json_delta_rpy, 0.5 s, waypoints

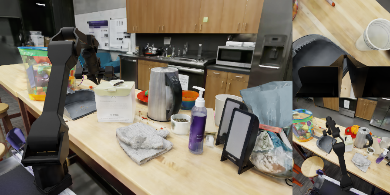R 455 338 123, 40 26 -88, 61 -79 5, 5. Camera -163 -399 362, 78 54 -33, 57 -82 -1

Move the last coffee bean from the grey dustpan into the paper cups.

{"arm": {"position": {"x": 103.0, "y": -35.0, "z": 4.1}, "rotation": {"roll": 11.5, "pitch": -11.0, "yaw": -10.2}, "grip": 0.00}}
